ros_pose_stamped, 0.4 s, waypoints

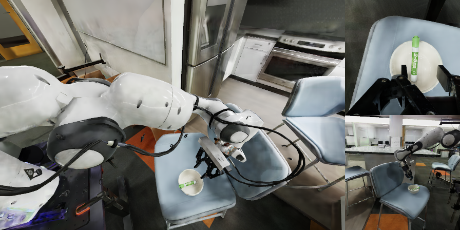R 599 -173 170, -57 -1 -82, 0 100 -2, 50. Camera 393 -323 773, 30 64 -71, 90 -44 -1
pose: {position: {x: 0.5988, y: -0.1729, z: 0.1697}, orientation: {x: -0.002, y: -0.955, z: 0.008, w: 0.296}}
gripper: {position: 0.0502}

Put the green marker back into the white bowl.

pose: {position: {x: 0.5973, y: -0.1709, z: 0.1694}, orientation: {x: -0.005, y: -0.955, z: -0.001, w: 0.295}}
gripper: {position: 0.0499}
